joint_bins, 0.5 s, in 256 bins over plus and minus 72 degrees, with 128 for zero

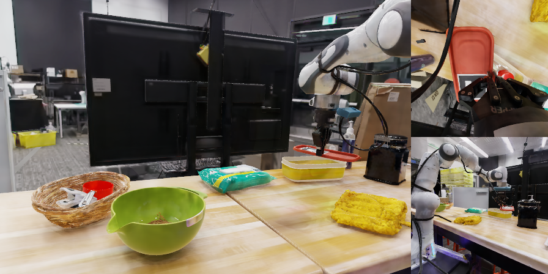R joints -7 14 -29 -102 9 115 -49, 526 -339 95, 1 0 -100, -16 99 0, 10. Camera -31 618 318, 79 -58 -17, -59 -81 3

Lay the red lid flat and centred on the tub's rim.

127 119 133 118 123 130 68 1
